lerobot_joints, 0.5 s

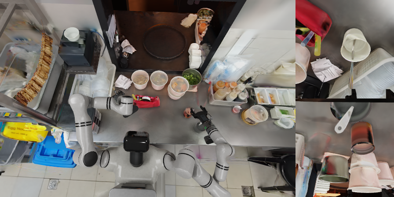R joints -31 83 -56 -121 -85 -59 -35, 334 -372 200, 84 23 -50, -30 95 -7, 62. L joints -98 -70 138 99 103 108 -122, 400 177 225, 49 38 -79, -61 79 0, 61. Camera -35 -42 1185, 40 0 -92, 3 -100 2
{"right_j1.pos": -30.6, "right_j2.pos": 83.2, "right_j3.pos": -56.2, "right_j4.pos": -120.9, "right_j5.pos": -85.3, "right_j6.pos": -58.9, "right_j7.pos": -34.9, "right_grip.pos": 99, "left_j1.pos": -98.0, "left_j2.pos": -70.4, "left_j3.pos": 138.5, "left_j4.pos": 99.4, "left_j5.pos": 102.6, "left_j6.pos": 108.2, "left_j7.pos": -122.2, "left_grip.pos": 99}

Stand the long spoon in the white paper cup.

{"right_j1.pos": -30.6, "right_j2.pos": 83.2, "right_j3.pos": -56.2, "right_j4.pos": -120.9, "right_j5.pos": -85.3, "right_j6.pos": -58.9, "right_j7.pos": -34.9, "right_grip.pos": 100, "left_j1.pos": -97.4, "left_j2.pos": -64.6, "left_j3.pos": 134.7, "left_j4.pos": 93.6, "left_j5.pos": 95.8, "left_j6.pos": 106.3, "left_j7.pos": -113.1, "left_grip.pos": 100}
